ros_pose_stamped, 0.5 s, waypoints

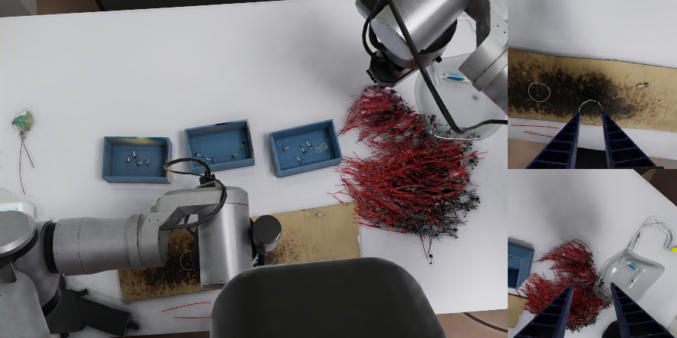R 461 -250 139, 10 -8 -99, 50 -86 12, 50. L 195 46 40, 0 0 -100, 22 -98 0, 31. Camera 135 18 1128, 19 -2 -98, -9 -100 0
right_pose: {position: {x: 0.4606, y: -0.2504, z: 0.1388}, orientation: {x: 0.964, y: 0.259, z: 0.038, w: 0.051}}
right_gripper: {position: 0.0502}
left_pose: {position: {x: 0.1948, y: 0.0464, z: 0.0396}, orientation: {x: -0.994, y: -0.109, z: 0.001, w: 0.001}}
left_gripper: {position: 0.0309}

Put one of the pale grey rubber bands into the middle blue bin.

right_pose: {position: {x: 0.4605, y: -0.2505, z: 0.1387}, orientation: {x: 0.964, y: 0.259, z: 0.037, w: 0.051}}
left_pose: {position: {x: 0.2748, y: 0.0488, z: 0.0741}, orientation: {x: -0.995, y: -0.102, z: 0.001, w: 0.002}}
left_gripper: {position: 0.0000}
